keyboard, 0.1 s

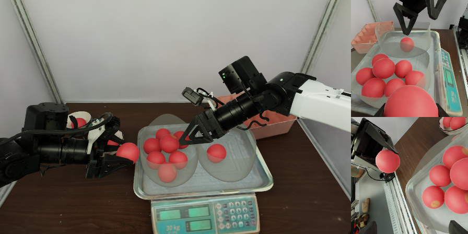R 35 391 391, -81 57 -9, 34 59 73, 79. L -119 419 365, 89 37 26, 25 8 -97, 49. Camera 657, 0 64 77, 100 0 0

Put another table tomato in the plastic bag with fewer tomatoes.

R> a11 s5 k5 e5 j2 L> x2
